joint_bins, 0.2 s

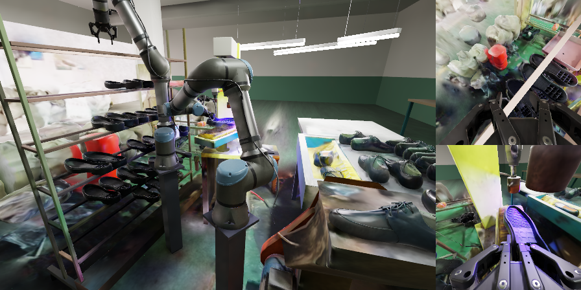R joints -4 -116 -92 -45 35 70, 396 342 222, 84 10 -53, 12 -99 0, 13. L joints 60 -92 -24 -143 66 77, -161 678 700, 7 46 -89, 94 -32 -8, 66. Camera -449 -805 523, 57 75 -33, 79 -61 0

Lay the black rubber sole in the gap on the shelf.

133 141 118 134 135 117 0 128 128 128 128 128 128 193
